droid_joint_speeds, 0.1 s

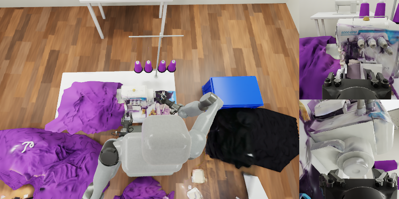R joints 14 53 -125 87 4 1 64, 481 -63 106, 62 77 -16, 26 0 97, 88. L joints 115 -67 -19 -131 -10 9 -21, 298 183 148, 90 -5 -43, -5 -100 0, 49. Camera 11 18 1403, 31 -2 -95, -3 -100 1

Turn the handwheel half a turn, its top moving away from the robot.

[0.00, 0.02, 0.02, -0.03, 0.01, 0.01, -0.01, 0.01, 0.00, 0.00, 0.00, 0.00, 0.00, 0.00, 0.00, 0.44]
